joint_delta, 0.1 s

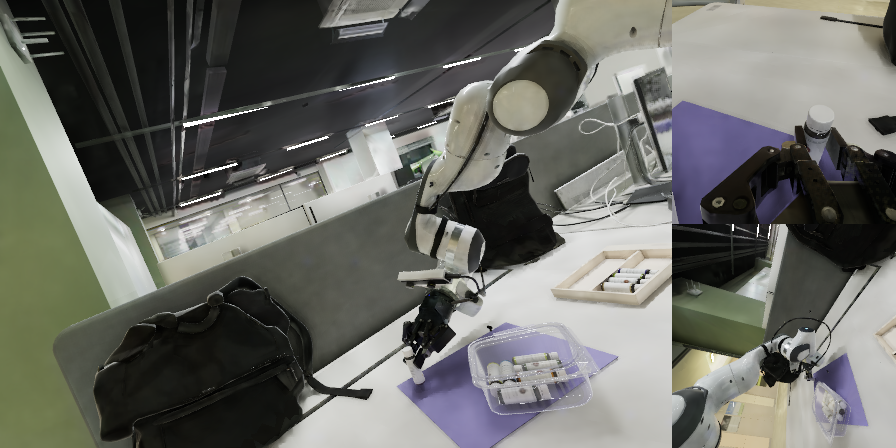R joints 12 66 -15 -77 82 97 36, 644 235 62, -13 90 -42, 99 14 0, 23. Camera 48 597 431, 89 -46 -5, -44 -81 -37

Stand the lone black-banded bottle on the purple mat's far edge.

R497521501527500501506477
